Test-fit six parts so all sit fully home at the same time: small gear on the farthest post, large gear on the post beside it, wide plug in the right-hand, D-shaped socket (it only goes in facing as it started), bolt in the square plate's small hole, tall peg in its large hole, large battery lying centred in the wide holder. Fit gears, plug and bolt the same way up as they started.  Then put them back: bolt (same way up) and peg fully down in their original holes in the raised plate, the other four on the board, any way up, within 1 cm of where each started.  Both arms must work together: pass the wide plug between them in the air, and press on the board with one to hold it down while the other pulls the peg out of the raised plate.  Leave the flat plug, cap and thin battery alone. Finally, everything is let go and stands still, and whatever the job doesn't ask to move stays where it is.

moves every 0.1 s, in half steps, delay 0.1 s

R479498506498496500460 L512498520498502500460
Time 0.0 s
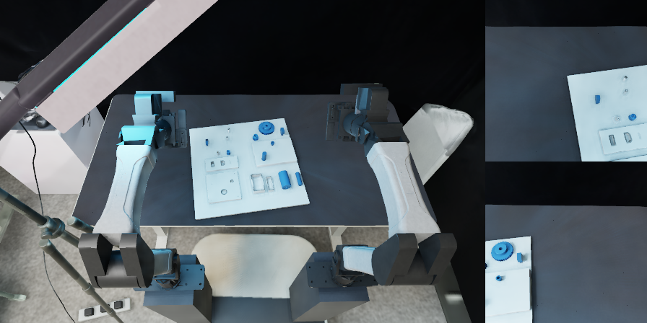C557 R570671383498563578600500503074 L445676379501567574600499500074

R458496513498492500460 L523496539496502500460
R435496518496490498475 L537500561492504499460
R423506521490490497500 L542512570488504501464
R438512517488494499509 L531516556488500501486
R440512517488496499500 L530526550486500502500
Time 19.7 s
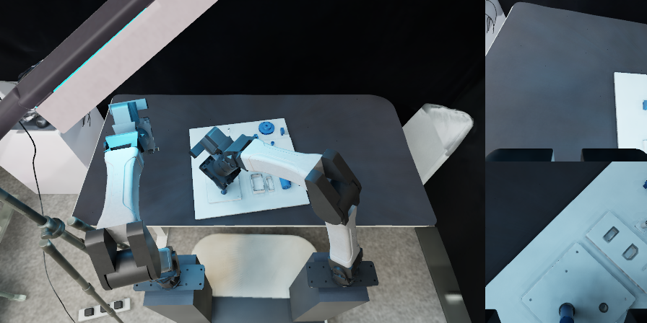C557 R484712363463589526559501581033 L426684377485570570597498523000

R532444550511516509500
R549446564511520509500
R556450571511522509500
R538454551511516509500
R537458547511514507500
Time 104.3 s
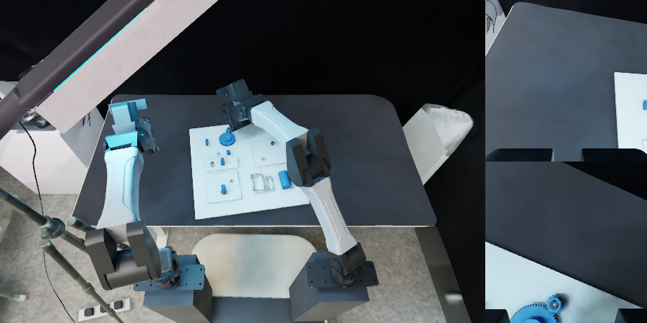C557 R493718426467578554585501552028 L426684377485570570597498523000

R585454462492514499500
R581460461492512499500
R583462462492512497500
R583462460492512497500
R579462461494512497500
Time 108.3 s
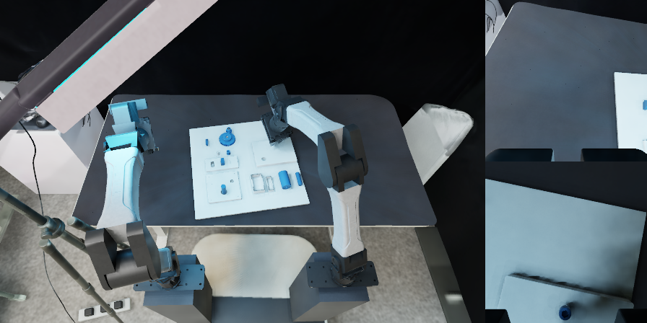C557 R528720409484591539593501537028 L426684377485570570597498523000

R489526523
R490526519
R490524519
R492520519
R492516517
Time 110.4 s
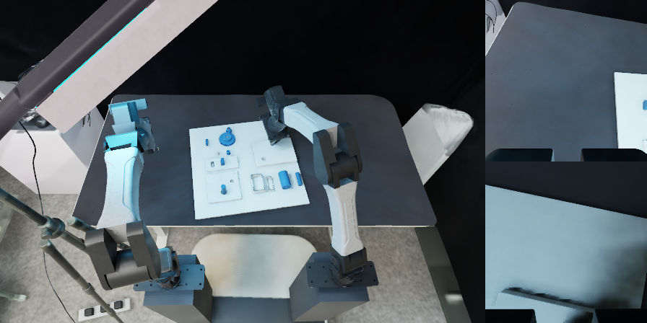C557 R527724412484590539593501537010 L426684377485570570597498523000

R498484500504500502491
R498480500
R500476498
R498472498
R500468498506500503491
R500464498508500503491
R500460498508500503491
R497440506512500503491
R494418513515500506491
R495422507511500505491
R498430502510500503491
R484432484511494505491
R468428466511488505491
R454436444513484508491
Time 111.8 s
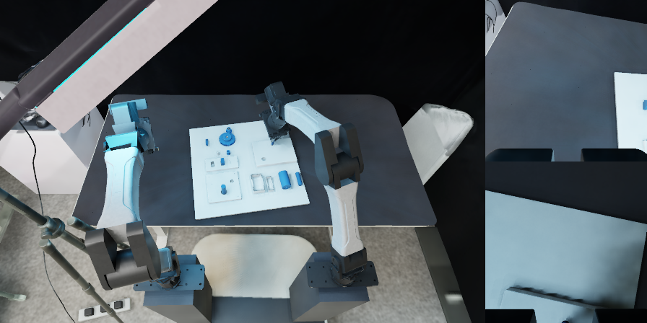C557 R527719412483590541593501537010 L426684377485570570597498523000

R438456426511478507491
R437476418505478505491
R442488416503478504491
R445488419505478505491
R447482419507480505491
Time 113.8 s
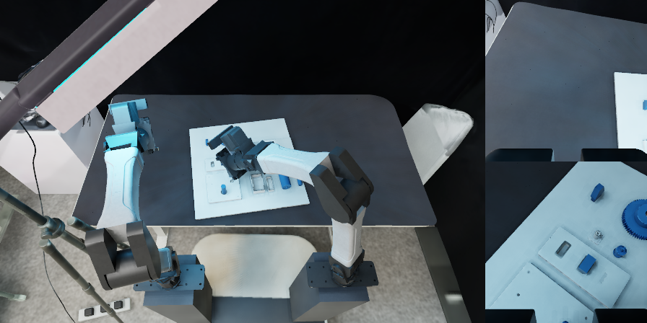C557 R489718376455579542569501572010 L426684377485570570597498523000

R510510483
R510510483
R510508483
R512508481
R512506481
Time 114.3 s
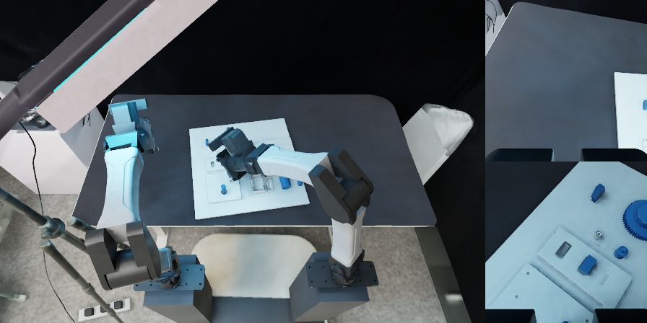C557 R489720376454578543569501572010 L426684377485570570597498523000

R510504481
R510504481
R508498487
R505490495
R502486500
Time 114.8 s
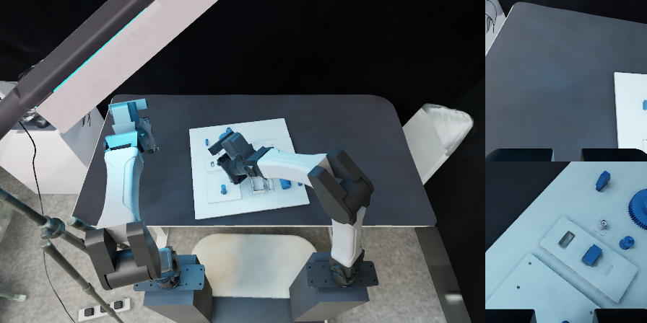C557 R490722373455579541568501573010 L426684377485570570597498523000

R502490500
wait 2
R502504498
hold
R502510498
R504518498
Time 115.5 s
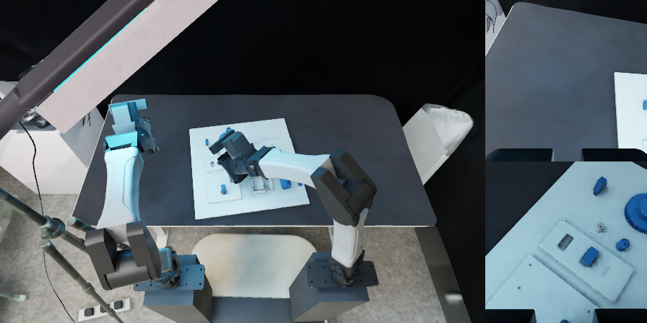C557 R490720374455578543569500573010 L426684377485570570597498523000

R504518498
R502514498
R500508502
R502508502
R504506498
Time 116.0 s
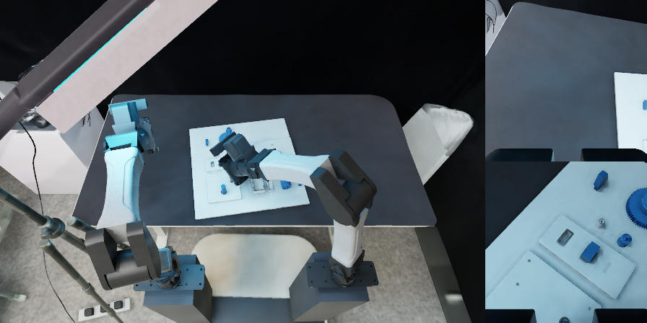C557 R491722373455578543569500573010 L426684377485570570597498523000

R509504495
R509504495
R504506497
R502506500
R502506500
R502506500
R502506500
R502510500498498498491
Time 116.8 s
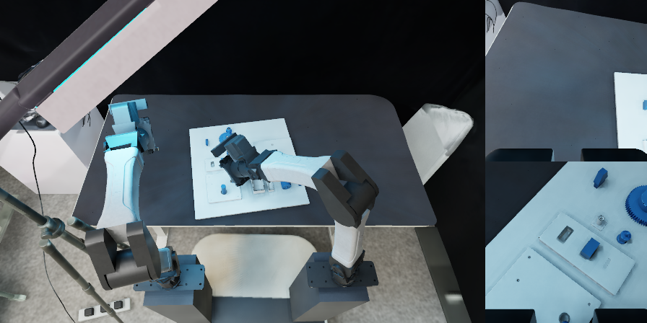C557 R492722372455578543569500573010 L426684377485570570597498523000

R502514500
R500514500
R500514502
R500514502
R498514504
R491508511
R482504518
R479502520
R479502522495500495491
R479502520493500493491
R479504522491500493491
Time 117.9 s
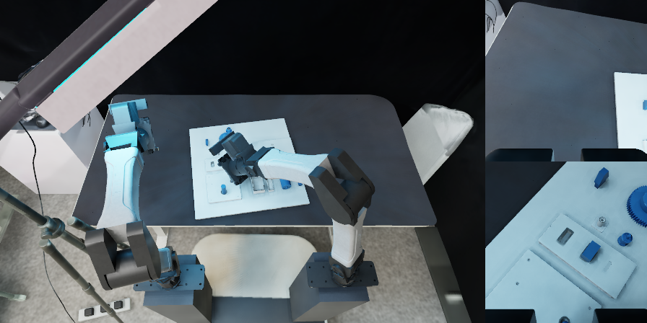C557 R491722373457581541569500573010 L426684377485570570597498523000

R479506520491500491491
R486508514491500491491
R493510509493500493491
R498512504493500493491
R500516502491500493491
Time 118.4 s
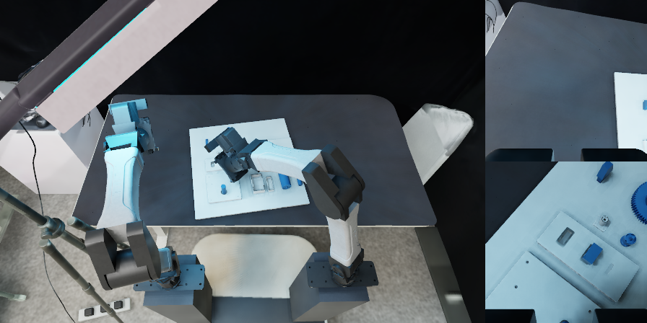C557 R490722374462585536569500573010 L426684377485570570597498523000

R500518502491500493491
R498518504493500493491
R495516505495500495491
R495518507
R495518505
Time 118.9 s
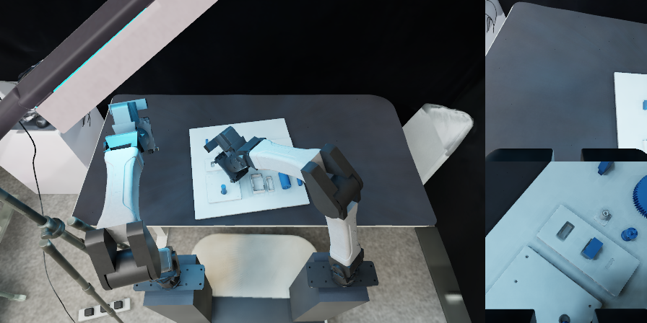C557 R491722373465587533569500573010 L426684377485570570597498523000

R495518505
R497516506
R500516502
R502516498
R502516496
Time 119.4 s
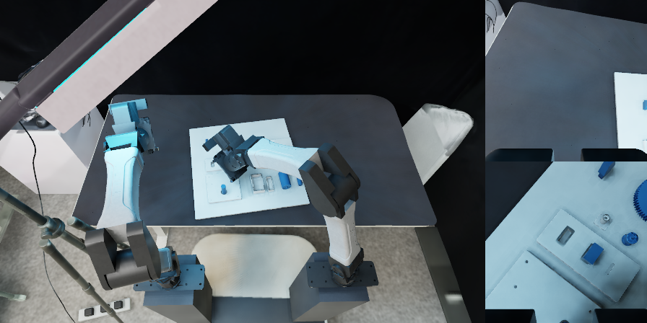C557 R490722374465588533569500573010 L426684377485570570597498523000

R502516496
R502516496
R502516496
R502516496
R502516496
R502516496
R502504498500500500491
R500492500502500502491
R500488500
R500484498
R500480500503500504491
R500476500
R500476498
R500476498
R500476500
R502476500
R500476500
R500478498
R500478498
R500480500
R500486500
R500494500
hold
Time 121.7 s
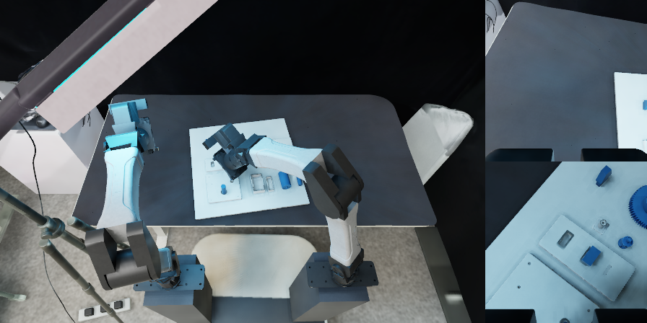C557 R490719374463586535569500573010 L426684377485570570597498523000

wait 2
R502502498505500507491
R505502495511500511491
R505504495514500516491
R502504500516500516491
R502504500509500511491
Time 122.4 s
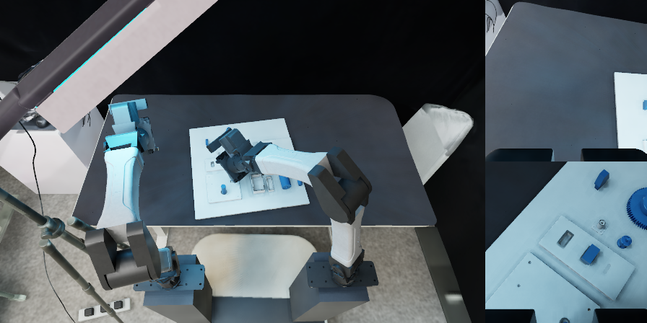C557 R490720373458582539569500573010 L426684377485570570597498523000

R502504498
hold
R496496503
R496496503
R496496503
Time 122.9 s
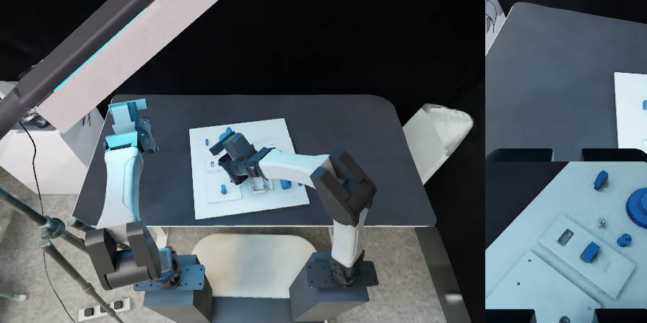C557 R491721373455579542569500573010 L426684377485570570597498523000

R496496503
R498496502
R498496502
R498496502
R500498502
hold
R500506502
R502512500502500502491
R504516498
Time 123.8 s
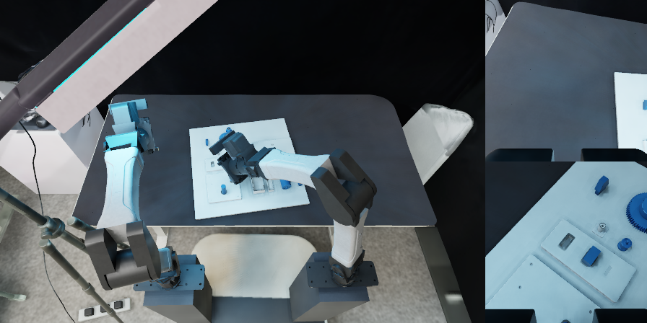C557 R490721374454578543568501573010 L426684377485570570597498523000

R511520491
R509512493
R504508497
R507504493
R511504491
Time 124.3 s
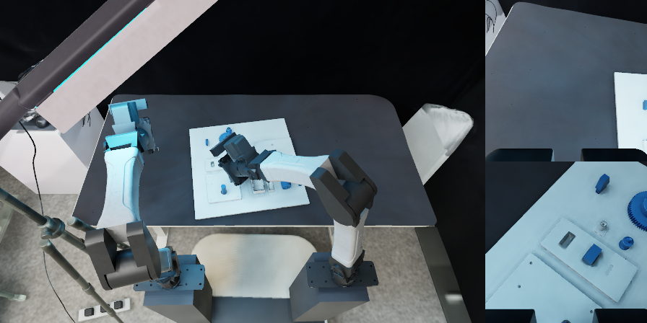C557 R490722373453577543568501573010 L426684377485570570597498523000

R509504491
R507506493
R504506497
R504506497
R504506497
R504506497
R504510497
R504514497498500496491
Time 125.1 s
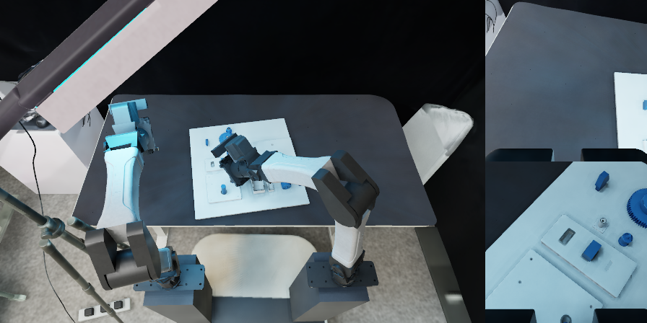C557 R491722372453577543568501573010 L426684377485570570597498523000

R502514498
R502512498
R500512500498500498491
R500512500
R491508507
R484504514
R482502518
R479502520497500494491
R482508518493500491491
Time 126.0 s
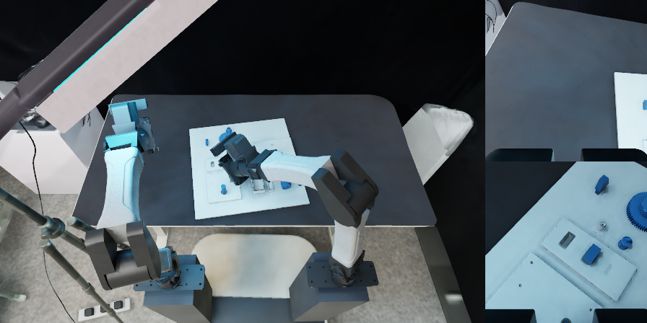C557 R490721373453577543568501573010 L426684377485570570597498523000

R482512518489500489491
R482514516490500487491
R489514511491500489491
R495516505491500491491
R500518500491500491491
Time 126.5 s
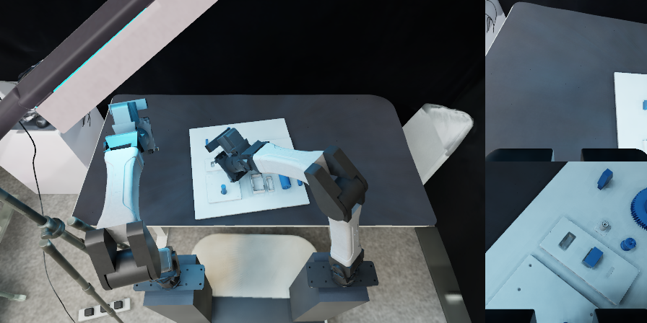C557 R490721374459583537568501573010 L426684377485570570597498523000

R500520502493500491491
R498520502493500491491
R495518505495500493491
R493516507497500494491
R493516507
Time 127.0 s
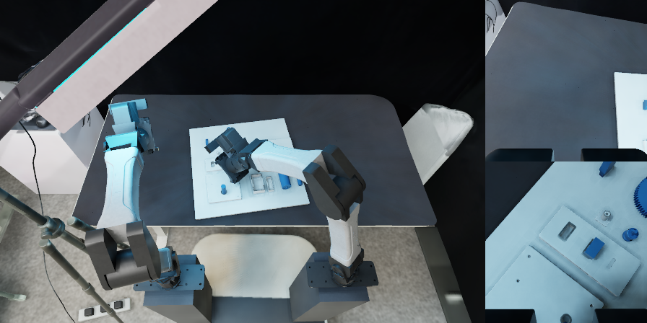C557 R491722373463586534568501573010 L426684377485570570597498523000

R493516507
R493516505
R493516505
R496516503
R500516500
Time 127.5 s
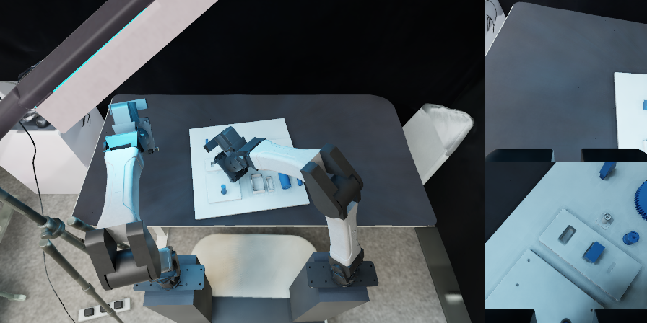C557 R490722373463586534568501573010 L426684377485570570597498523000

R502516498
R504516497
R504516497
R506516499
R506514499
R506516497
R504514497
R506516497
R502504498500500500491
R500492500502500502491
R500488500
R500484500
R500480500503500504491
R500476500503500504491
R500476498
R498476498
R498478498
R500476500
R500476500
R500476500
R500478500
R500478500
R498478500
R498482500
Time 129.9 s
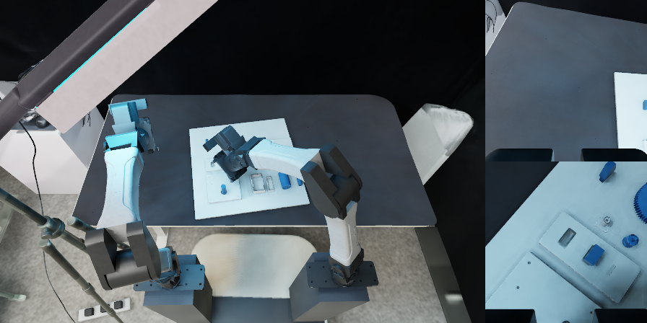C557 R489721374463586534568501573010 L426684377485570570597498523000

R500492498
hold
R502504498
R502504498
hold
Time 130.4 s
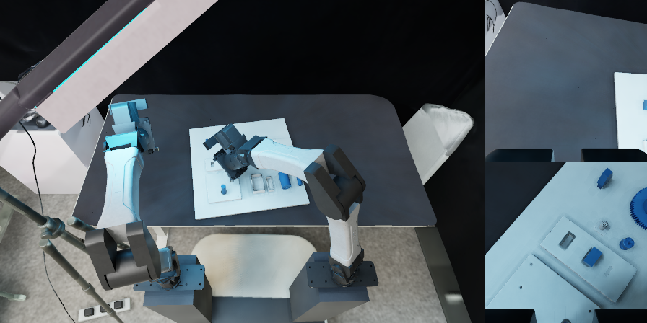C557 R489719374461585535568501573010 L426684377485570570597498523000

hold
hold
R502500500505500507491
R506500499511500511491
R508504497514500514491
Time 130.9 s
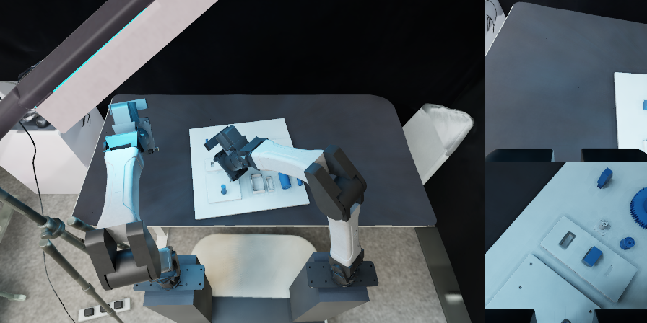C557 R490720374460584537568501573010 L426684377485570570597498523000

R504506498514500514491
R504506498509500507491
R504506498
hold
R498496504
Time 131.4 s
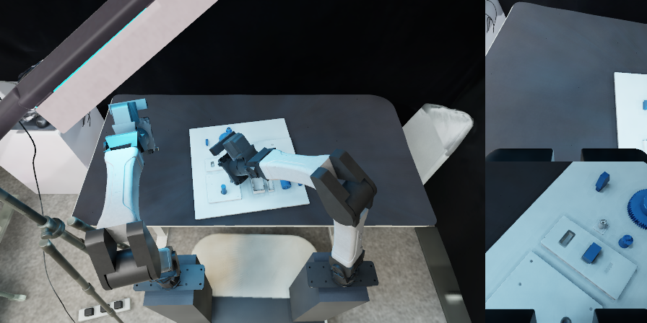C557 R491721373454579542568501573010 L426684377485570570597498523000

R500496504
R500496504
R500496504
hold
hold
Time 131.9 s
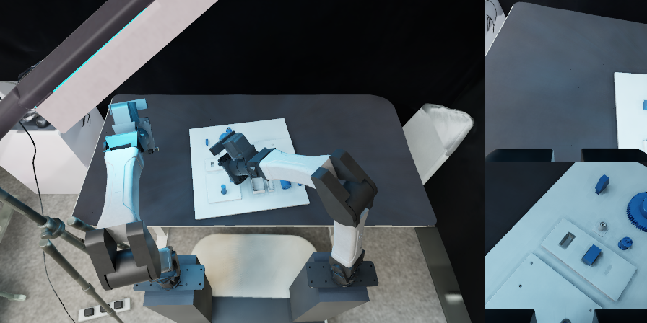C557 R490721373454578542568500573010 L426684377485570570597498523000

hold
R498506500
R497512496502498502491
R501516494
R505518491
R503510494
R502506496
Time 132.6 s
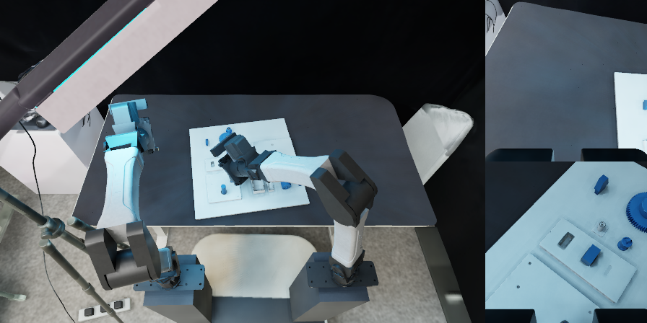C557 R490722373453577544568500573010 L426684377485570570597498523000

R505504493
R509504489
R507504491
R505506493
R502506496
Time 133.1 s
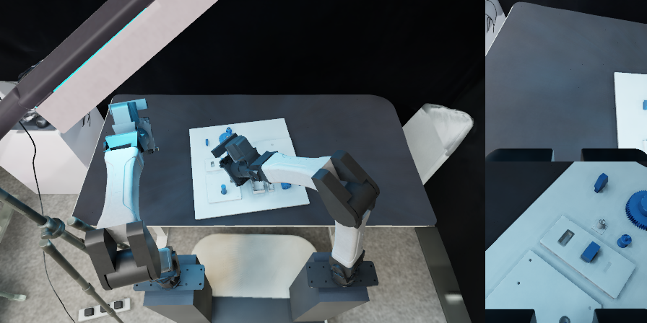C557 R491722373453577544568500573010 L426684377485570570597498523000

R502506496
R502506496
R501506494
R503510494
R503514494496500498491
R500512496
R500512498
R500512498
R498512500
R489508507
R482502514
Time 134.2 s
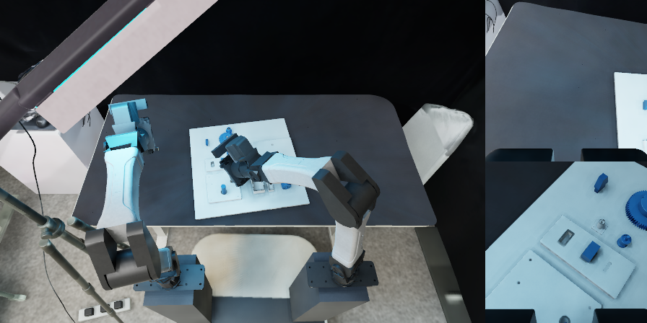C557 R491722373453576544568500573010 L426684377485570570597498523000

R480502516
R478502519496500498491
R480504518493500493491
R480508518489500491491
R480508518489500491491
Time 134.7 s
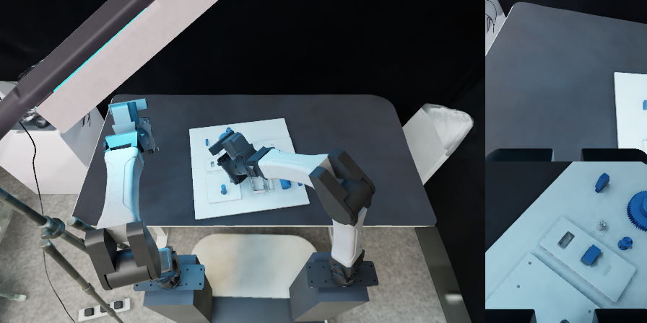C557 R490721374456580541568500573010 L426684377485570570597498523000

R487510510491500491491
R491514505491500493491
R496516502491500493491
R496516502491500493491
R496516500491500491491
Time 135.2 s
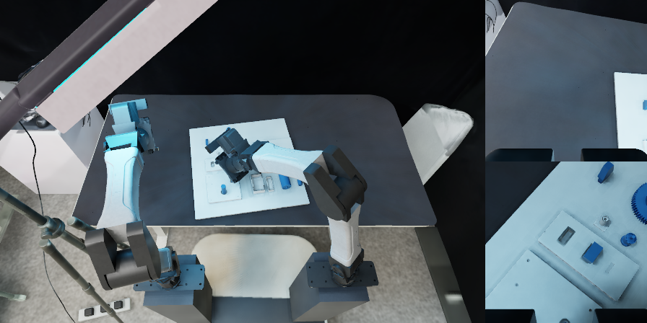C557 R490722373461585536568500573010 L426684377485570570597498523000

R494518501493500493491
R491516505
R491516505
R491516505
R491516505
R491516505
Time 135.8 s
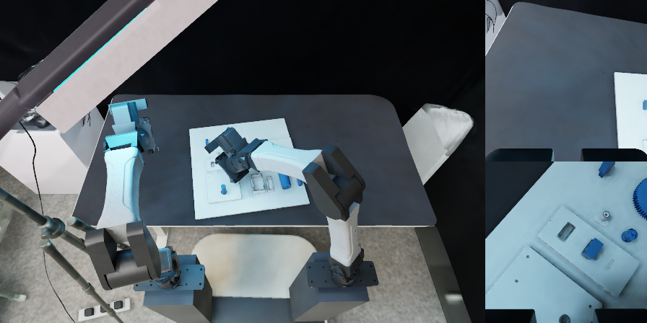C557 R491722373463586534568500573010 L426684377485570570597498523000

R496516503
R500516500
R502514498
hold
hold
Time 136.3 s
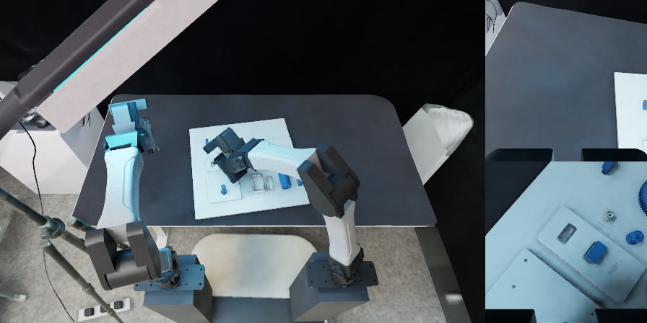C557 R490724374464587533568500573010 L426684377485570570597498523000

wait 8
R486494512
R473492525
R484496516495500495491
R493502507495500495491
R495498505
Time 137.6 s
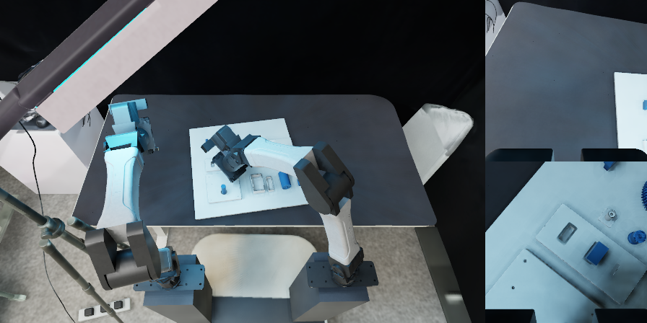C557 R490724374468590530568500573010 L426684377485570570597498523000

R498498504498500500491
R498496504498500500521
R498494504500500500521
R493486505502500502518
R488474513503500504500
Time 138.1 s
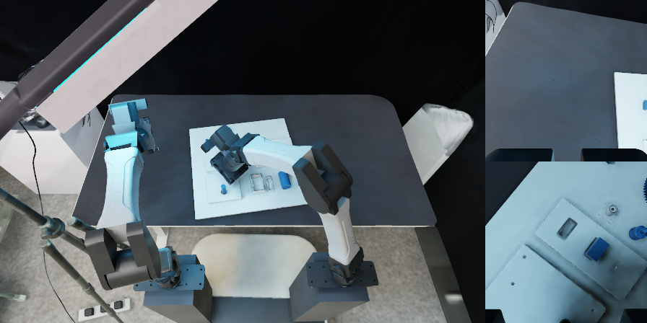C557 R490724373470591528568500573031 L426684377485570570597498523000

R484456516505500507500
R477438521509500511500
R477428521509500511540
R482420518509500511540
R482414518511500511531
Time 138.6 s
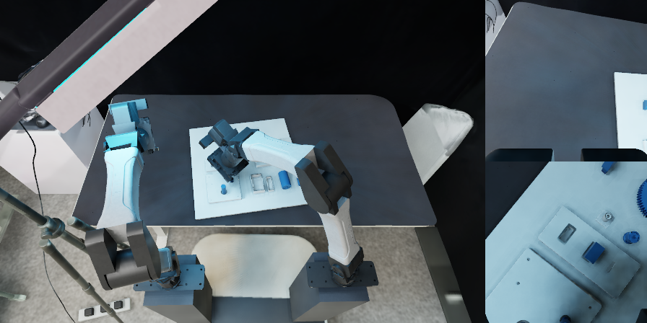C557 R490719374470591527568500573054 L426684377485570570597498523000

R484408516511500511509
R491426509507500509500
R500446502505500507500
R502464500503500504500
R500470502
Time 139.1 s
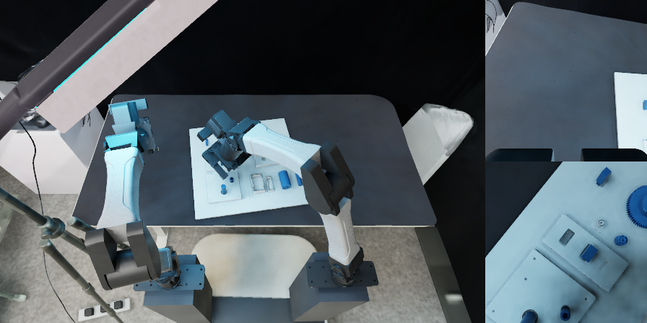C557 R490711374471592527568500573073 L426684377485570570597498523000

R509464507505494507500
R521456513507486507500
R545458509507470505500
R569466508505460505500
R560478503502466502500
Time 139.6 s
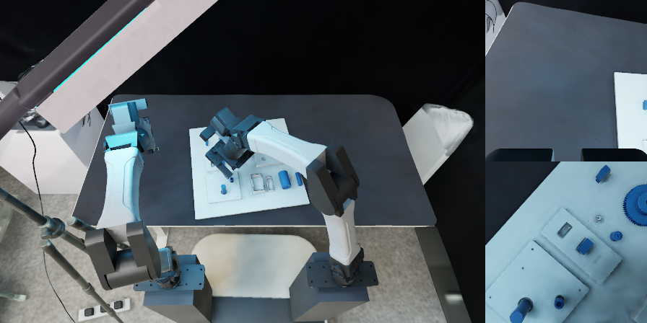C557 R493709374471592526564499577073 L426684377485570570597498523000

R562486503502460502500
R564490502503454504500
R580488504503448504500
R583482510507444505500
R579482512509442505500
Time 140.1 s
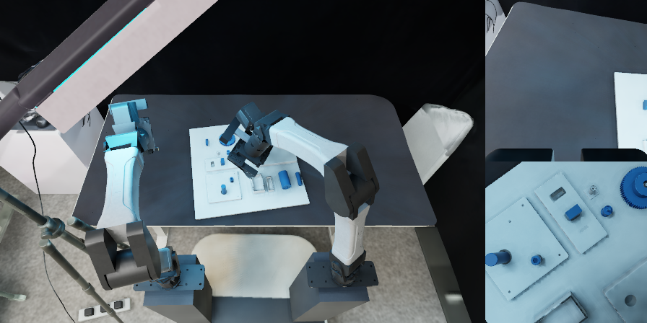C557 R511708375467593516543499590073 L426684377485570570597498523000

R577486509510440503500
R550488506509454505500
R549492508509454505500
R556494505508452503500
R550494504506460503500
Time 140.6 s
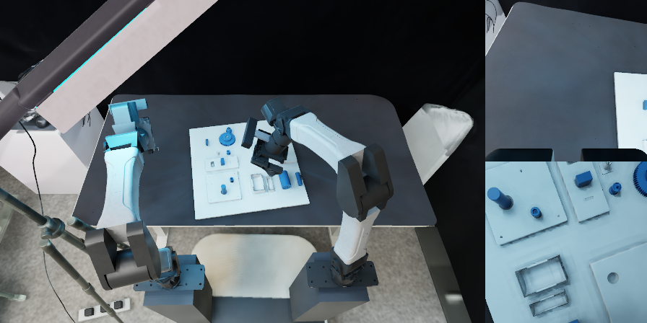C557 R524707377465593509519498598073 L426684377485570570597498523000

R544500505508464503500
R536504500505466505500
R539508495504470502500
R535506496503474504500
R520502498503480504500
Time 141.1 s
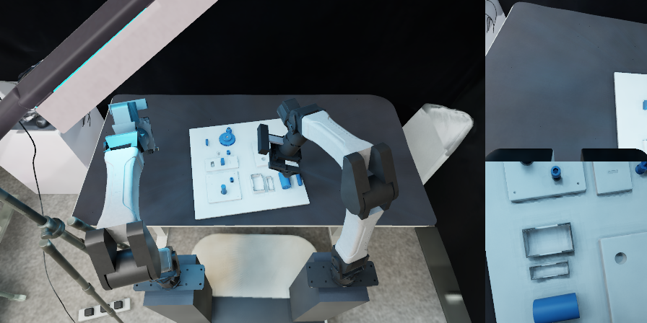C557 R535709377467594500497499600073 L426684377485570570597498523000

R512502497503482504500
R507506495503486504500
R507510491500488504500
R509512491500490504500
R509512493500490504500
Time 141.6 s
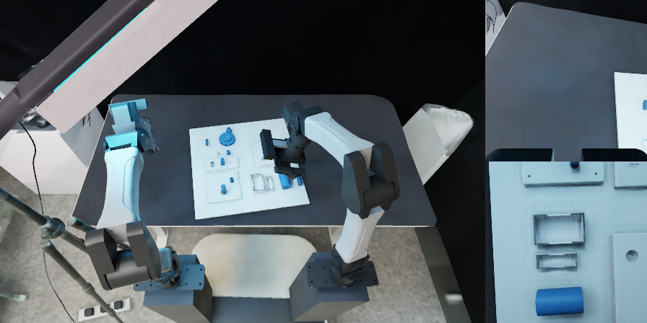C557 R538711376467594496487500599073 L426684377485570570597498523000

R509514493498490504500
R507510495500492504500
R504508497500496504500
R502508496
R502506498
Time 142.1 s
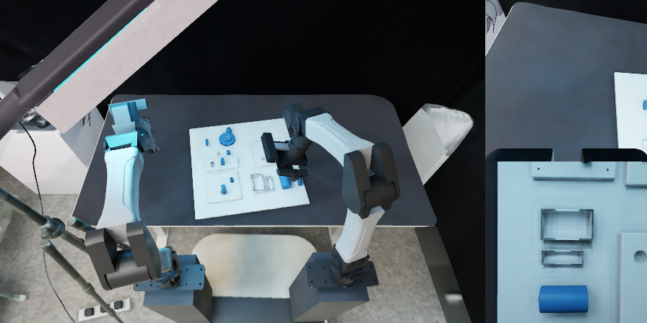C557 R539713375468595494483500598073 L426684377485570570597498523000

R502506498
R502506498
hold
hold
hold
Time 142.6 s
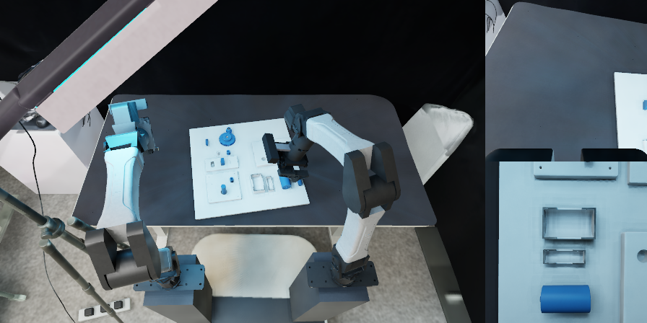C557 R540713375467594493483501598073 L426684377485570570597498523000

hold
hold
hold
R490512499
R482524498500498500500
R483526494
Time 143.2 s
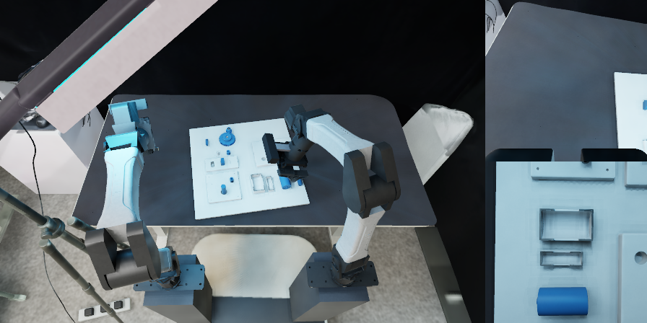C557 R539714376466594495483499598073 L426684377485570570597498523000

R483528490
R481530490
R481530488494498497500
R483528488492500497500
R485528488492500497500
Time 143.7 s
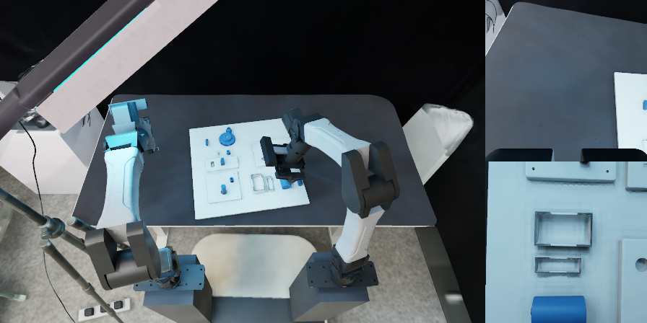C557 R537718376465594496482497598073 L426684377485570570597498523000

R487530488494500497500
R487530488494500497500
R488526486492500497500
R489524489492500497500
R489520491494500497500
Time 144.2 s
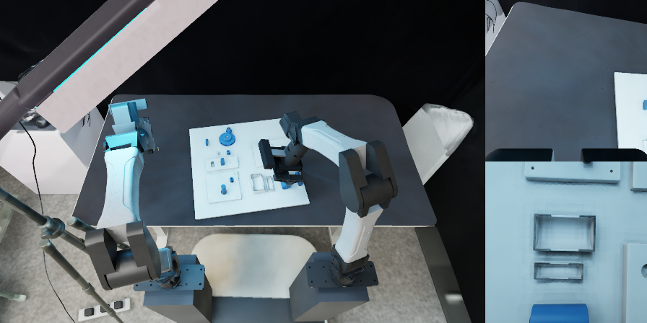C557 R536720376465594496482497598073 L426684377485570570597498523000

R491518491494500497500
R491516489494500497500
R491516489494500497500
R491516489494500497500
R491514491494500497500
